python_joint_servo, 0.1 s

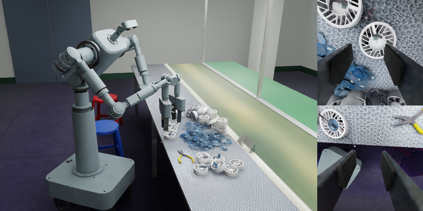R joints -2 86 -145 85 -143 107 26, 481 -139 135, 0 0 -100, 52 -85 0, 43. L joints -156 -98 132 -95 -8 114 80, 464 168 62, 0 0 -100, -80 59 0, 53. Camera 999 -1675 866, -32 88 -34, 94 34 0
right.servo_j([-0.033, 1.509, -2.526, 1.482, -2.503, 1.859, 0.448])
right.gripper.move(0.043)
left.servo_j([-2.716, -1.714, 2.311, -1.650, -0.145, 1.997, 1.404])
left.gripper.move(0.053)

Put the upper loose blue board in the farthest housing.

left.servo_j([-2.816, -1.722, 2.317, -1.561, -0.201, 1.983, 1.516])
left.gripper.move(0.043)
